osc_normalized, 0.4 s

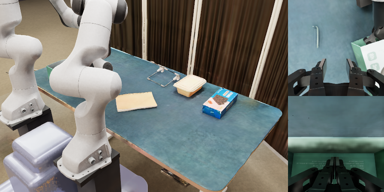R 326 291 29, -2 87 -50, -100 -2 0, 1. L 463 243 131, -1 -5 -100, -95 32 0, 35. Camera -487 -933 807, 64 55 -53, 65 -76 0

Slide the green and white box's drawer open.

[0.000, 0.000, 0.000, 0.000, 0.000, 0.000, 1.00, 0.065, -0.085, -0.005, 0.039, -0.004, -0.043, 0.18]
